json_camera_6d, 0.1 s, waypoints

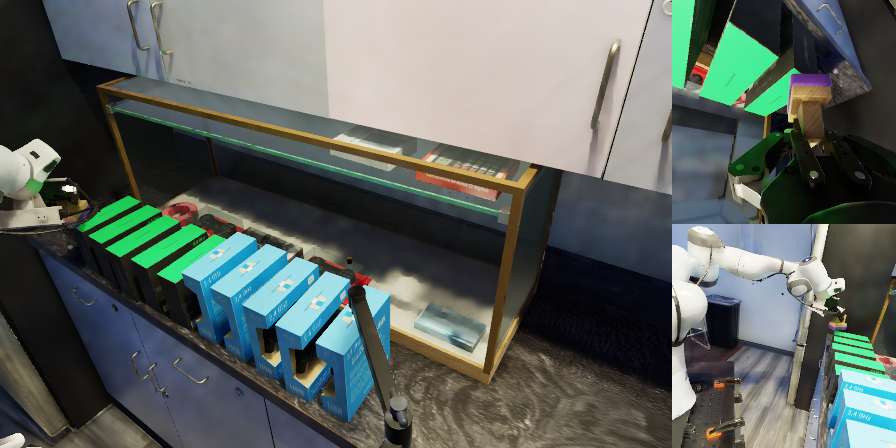R -654 -58 1183, 1 20 98, -100 9 -1, 23. Camera 793, -6 -83 -56
{"arm": {"position": [-0.654, -0.058, 1.183], "rotation": [0.086, 0.977, -0.196, -0.996, 0.086, -0.008], "gripper": 0.023}}

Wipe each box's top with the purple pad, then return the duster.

{"arm": {"position": [-0.654, -0.057, 1.180], "rotation": [0.077, 0.977, -0.200, -0.997, 0.077, -0.008], "gripper": 0.000}}
